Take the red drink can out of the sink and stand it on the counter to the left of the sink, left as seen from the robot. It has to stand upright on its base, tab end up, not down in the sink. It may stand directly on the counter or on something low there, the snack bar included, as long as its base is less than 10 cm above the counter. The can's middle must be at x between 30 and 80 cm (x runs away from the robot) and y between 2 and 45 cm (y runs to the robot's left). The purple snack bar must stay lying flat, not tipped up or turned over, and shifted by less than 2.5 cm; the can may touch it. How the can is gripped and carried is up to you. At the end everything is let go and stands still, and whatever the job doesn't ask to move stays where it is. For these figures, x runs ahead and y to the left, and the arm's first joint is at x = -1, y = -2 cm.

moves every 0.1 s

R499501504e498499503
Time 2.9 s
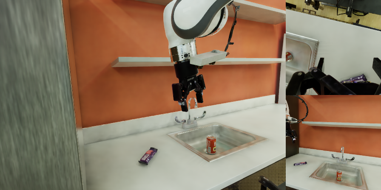C508 R544532379519598506422518441084e612441290

R497503514499499501500e492496510
R494507530498499503500e482491522
R493511552496498505500e472487538
R494517574495497507500e463484557
R499526594494497508500e458485576
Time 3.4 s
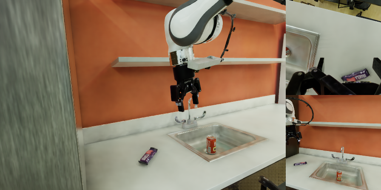C508 R543535391514599505422514439084e607438298

R506536610494497509500e458489594
R518547622494498510500e462496608
R514538591495499507500e474500585
R526546595497499507500e482509590
R538554600499499508500e490518594
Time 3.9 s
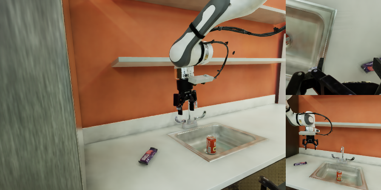C508 R552551427503600500421503438084e596437327

R559565610501500508500e499527601
R548552583501500506500e501524579
R558561580501500506500e510532581
R565566575502500505500e517539578
R577572574504501505500e524545577
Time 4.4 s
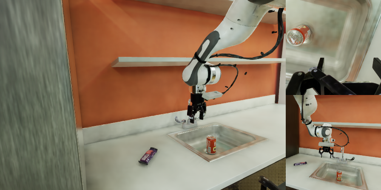C508 R577573456498600502420500439084e598446355

R585576566504501504500e529549572
R581572554503501503500e530549562
R564560541503500502500e526543549
R540540531503500502500e518532533
R518520522e509519519
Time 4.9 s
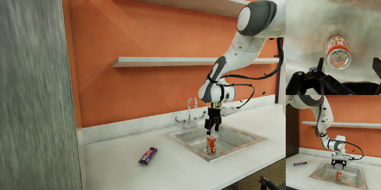C508 R604596470496600505419500441084e608460374

R504505516
R498498512
R498496510
R497497508
R498499506
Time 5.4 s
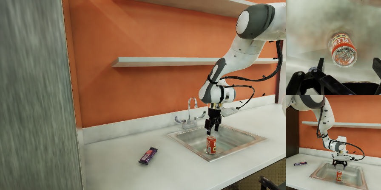C508 R605598473495600506419500441084e608462375

R499500504
R500502502
R501502501
R501502500
hold
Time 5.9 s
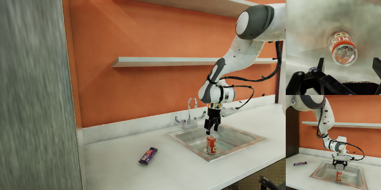C508 R605598474494600507420499441084e608462376

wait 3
R501506501
R500514501
R500524502
R499529503
R499525503
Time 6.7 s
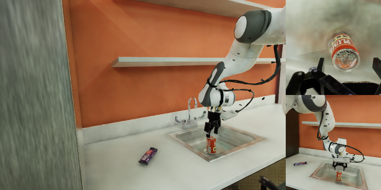C508 R605604474494600507419499441084e609465378

R499522504
R500518504
R500515504
R500513503
R500510503
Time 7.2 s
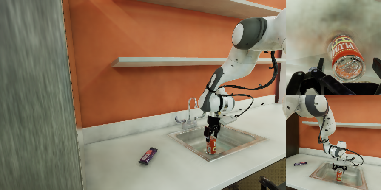C508 R604610474494600507419499441084e609469382

R500509502
R500509502
R500510502
R500509502
R500507502
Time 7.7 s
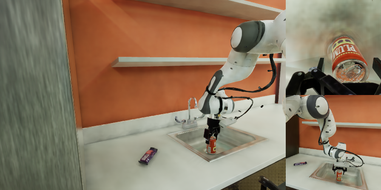C508 R604614475494600507419499441084e609471383

R500504502
R500501501
hold
hold
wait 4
R501500500500500499460
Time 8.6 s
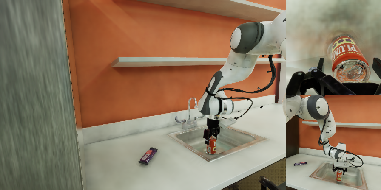C508 R604614475494600507419499441082e608472384

R501500500500500499460
R501500500500500499460
R500500500500500499460
R500500500500501500460
R500500500500501500460
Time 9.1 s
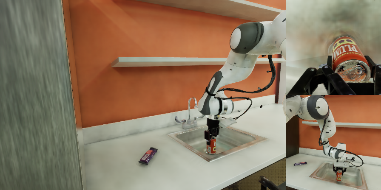C508 R604614475495600507420500440058e608472384

R500500500500501500460
R500500500500501500460
hold
hold
hold
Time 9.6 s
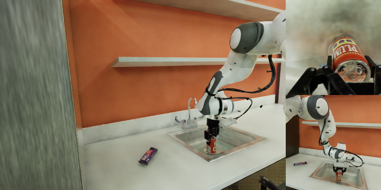C508 R604614475495600507419500441058e608471383

hold
R500490500
R500479500
R497459498
R495439496
R483426485
R472420473
R474440470
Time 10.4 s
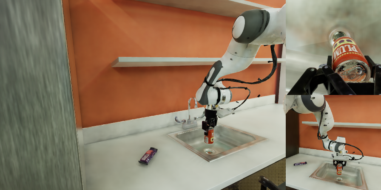C508 R600597477496599509419502441058e606463377

R471454464497500500490
R471465461497500500490
R468470459497500500490
R475475465
R473475465
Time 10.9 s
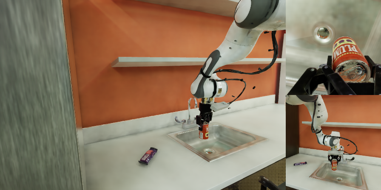C508 R589587469496600509419502441058e602455368

R472475464
R467475461
R474478466
R473480464
R472481463
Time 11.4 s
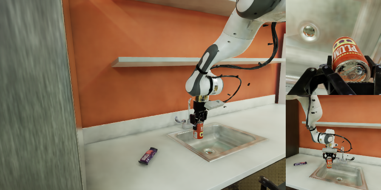C508 R577583462495600508419501441058e598450362

R467481461
R475483467
R473484466
R472485465
R468485463
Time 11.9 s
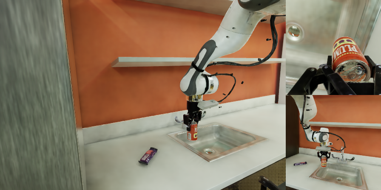C508 R567581454495600507419500441058e596447357

R475486469
R474487469
R474487468
R469488466
R476489471
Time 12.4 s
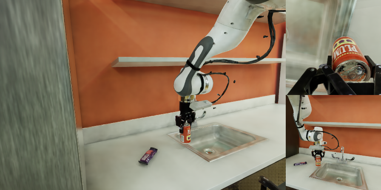C508 R554580445496600506419500441058e593445353

R474490471
R473491470
R470492468
R467495466
R468497467
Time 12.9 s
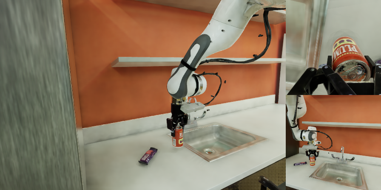C508 R541580436496600506419500441058e590444350

R476497473
R483501478
R489504482
R491506485
R495504489
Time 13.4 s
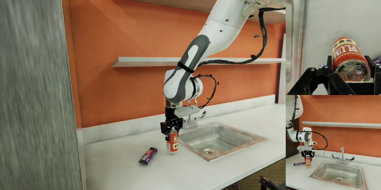C508 R532582428496600506419501441058e587444349

R496506492
R498507494
R499508495
R500507495
R500506495
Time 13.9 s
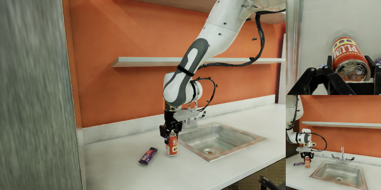C508 R531586427496600506419501441058e586445351

R501504496
R501503496
R501503496
R502504496
R502505496
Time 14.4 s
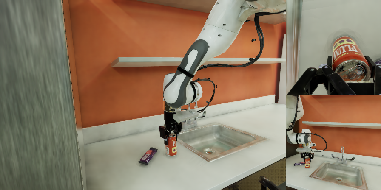C508 R531586427496600507419501441058e586446352

R502506495
R502506495
R502506495
R502506495
R502506495
R503506495
R503506495
R503506495
R503506495
R503506495499499500526
R503506495499499500526
R503506495499499500526
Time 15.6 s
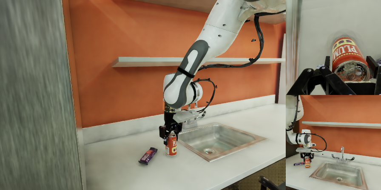C508 R531587427496600507419501441069e586446352

R502505495499499500519
R502501497500499500510
R502498499
R501497500
R501497500
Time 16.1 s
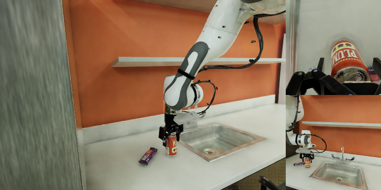C508 R531589426496600507419500441084e586446353

R501497500
R501497500
R502497500
R502497500
R502486499
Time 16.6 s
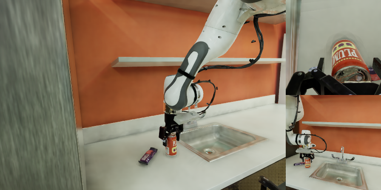C508 R531588427495600507420501440084e586446352

R502475497
R503461495
R504451492
R504451489
R504455488
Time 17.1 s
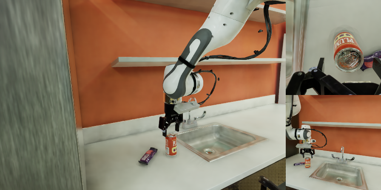C508 R531575428496599509420502440084e588442344

R503471489497501500500
R502486490497501500500
R501497491497501500500
R501502492496501500500
R500502493496501500500
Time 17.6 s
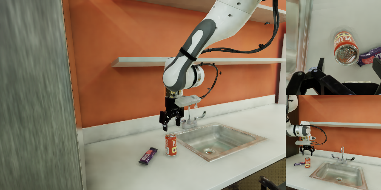C508 R532569426496599509420503440084e590440338

R499501494496501501500
R498500496
R499500498
hold
R499499501
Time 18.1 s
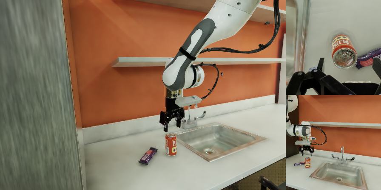C508 R533570425495600506420500441084e590440338

R498499502
R498498502
R499499502
hold
hold
hold
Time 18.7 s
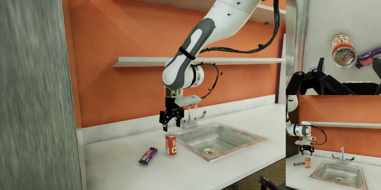C508 R532569425495600506420500441084e590440338

hold
hold
hold
hold
hold
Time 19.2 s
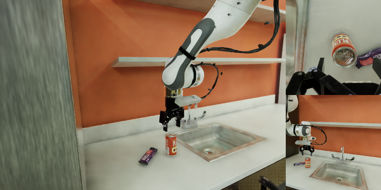C508 R532569425495600506420500441084e590440338

hold
hold
hold
hold
hold
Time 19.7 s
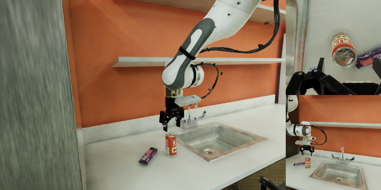C508 R532569425495600506420500441084e590440338

done
